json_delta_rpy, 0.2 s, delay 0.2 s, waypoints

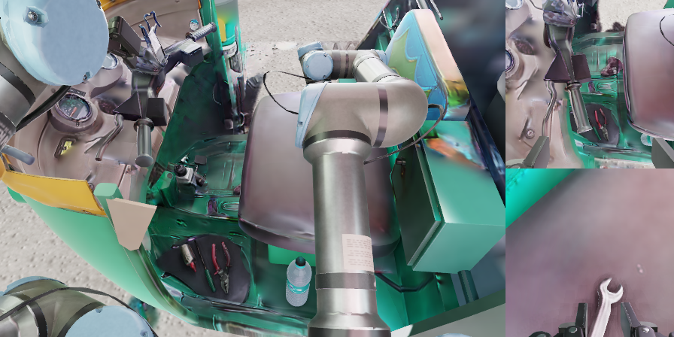R 733 -154 26, -46 -33 -82, -59 81 1, 33. L 372 300 537, 50 1 -87, 0 -100 -1, 87. Camera -122 1 840, 67 10 -74, 9 -99 -5

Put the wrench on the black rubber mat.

{"right": {"position": {"x": -2.3, "y": -1.7, "z": -1.0}, "rotation": {"roll": -0.2, "pitch": -0.3, "yaw": -0.1}}}
